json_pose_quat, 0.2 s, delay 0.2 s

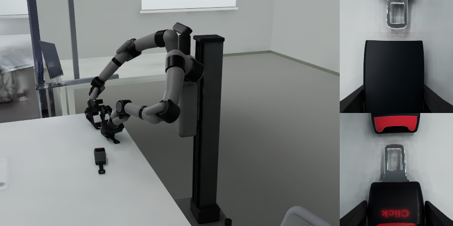R 449 -183 24, -16 65 -74, 97 25 1, 52. L 412 -49 19, 19 -62 -76, -96 -30 1, 48. Base. Camera 611 1873 825, -25 -91 -34, -97 26 0
{"right": {"position": [0.449, -0.183, 0.024], "rotation": [0.280, -0.571, -0.738, -0.224], "gripper": 0.052}, "left": {"position": [0.412, -0.049, 0.019], "rotation": [0.209, 0.755, -0.556, 0.278], "gripper": 0.048}, "base": [0.000, 0.000, 0.000]}

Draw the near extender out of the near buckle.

{"right": {"position": [0.444, -0.219, 0.024], "rotation": [0.271, -0.605, -0.713, -0.231], "gripper": 0.011}, "left": {"gripper": 0.005}}
